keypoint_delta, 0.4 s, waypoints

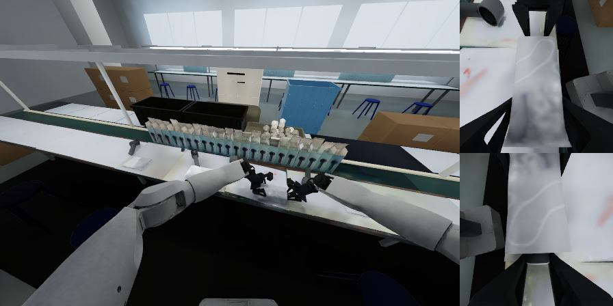R 347 685 421, -54 83 15, 26 0 97, 33. L 213 665 453, 65 74 -16, -24 0 -97, 80. Base. Camera 724, 0 64 77, 100 -1 0

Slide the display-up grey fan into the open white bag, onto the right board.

R497498500510501530492501467 L500500500498500490502500510 B500500500
